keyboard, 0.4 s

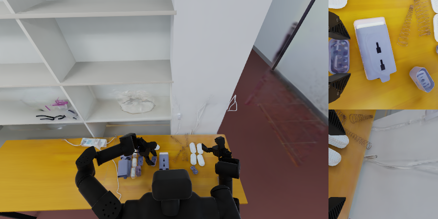R 329 1032 612, -27 55 79, 94 -1 33, 108. L -95 1120 505, 41 91 -9, -21 0 -98, 65. Camera 1170, -1 73 68, 100 1 0

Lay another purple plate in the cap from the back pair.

L> d2 r9 s1 z20
